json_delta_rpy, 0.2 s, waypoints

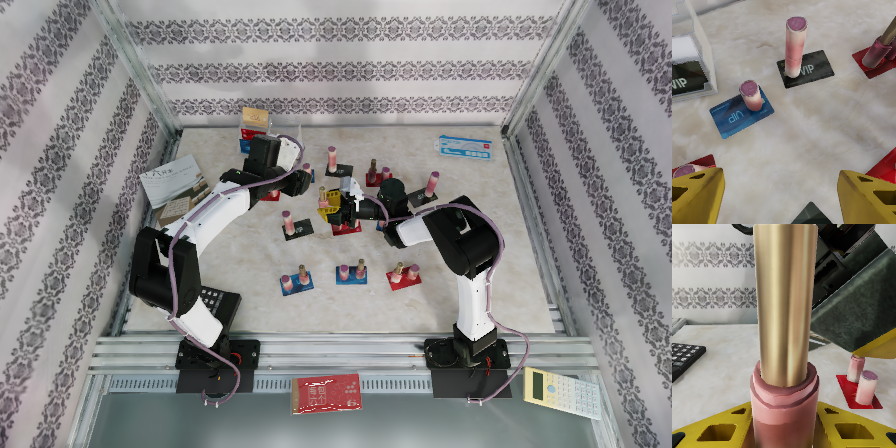R 336 48 157, 9 100 -1, 100 -9 1, 24. L 426 122 173, 64 -34 -69, -47 -88 1, 55. Camera -174 0 957, 50 1 -87, 0 -100 -2

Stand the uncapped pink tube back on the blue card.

{"right": {"position": {"x": 0.1, "y": 0.0, "z": 0.0}, "rotation": {"roll": 0.0, "pitch": -0.1, "yaw": 0.0}, "grip": 0.00}, "left": {"position": {"x": -82.8, "y": 0.7, "z": 53.9}, "rotation": {"roll": -1.1, "pitch": 0.2, "yaw": -18.9}, "grip": 0.54}}
